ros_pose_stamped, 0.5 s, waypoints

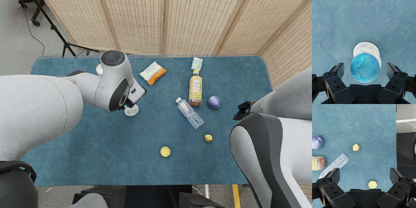R 325 -251 314, -1 0 -100, -100 0 1, 85. L 476 150 113, 0 0 -100, -82 57 0, 73. Camera 188 1 843, 37 3 -93, 10 -100 1
right_pose: {position: {x: 0.3253, y: -0.2511, z: 0.3139}, orientation: {x: 0.707, y: -0.707, z: -0.006, w: 0.003}}
right_gripper: {position: 0.0850}
left_pose: {position: {x: 0.4761, y: 0.1502, z: 0.1132}, orientation: {x: 0.463, y: -0.886, z: 0.000, w: 0.003}}
left_gripper: {position: 0.0729}

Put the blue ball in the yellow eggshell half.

left_pose: {position: {x: 0.4766, y: 0.1501, z: 0.1086}, orientation: {x: 0.463, y: -0.886, z: -0.001, w: 0.001}}
left_gripper: {position: 0.0690}
